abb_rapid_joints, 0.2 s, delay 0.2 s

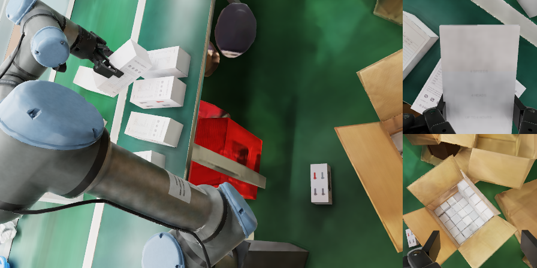R joints -72 -53 -113 -78 82 14, 368 -309 1148, 46 0 -89, 2 -100 1, 88. L joints -31 -103 -96 -71 90 -79, 410 662 919, 0 0 -100, 68 73 0, 68. Camera 205 -175 1584, 10 57 -81, 34 -79 -51
T_ROB_R: MoveAbsJ [-72.1,-53.2,-112.7,-77.7,82.0,13.8], vmax, fine, tool0;
T_ROB_R: g_MoveTo 87.6;
T_ROB_L: MoveAbsJ [-31.4,-103.4,-96.4,-70.6,90.0,-79.2], vmax, fine, tool0;
T_ROB_L: g_MoveTo 67.8;

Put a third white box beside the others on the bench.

T_ROB_L: MoveAbsJ [-43.6,-120.7,-76.9,-72.7,90.0,-60.0], vmax, fine, tool0;
T_ROB_L: g_MoveTo 67.6;
